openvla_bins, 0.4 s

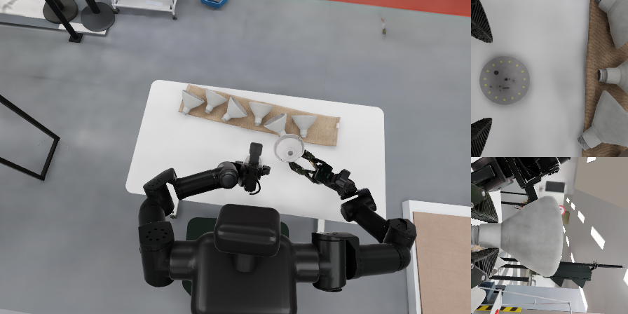R 226 -4 1205, -86 -52 2, 51 -84 21, 33. L 80 32 1366, 9 -19 98, 98 17 -5, 92. Camera 1354, 1 -31 -95

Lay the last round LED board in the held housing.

128 128 128 128 128 128 0 130 124 147 129 122 109 247
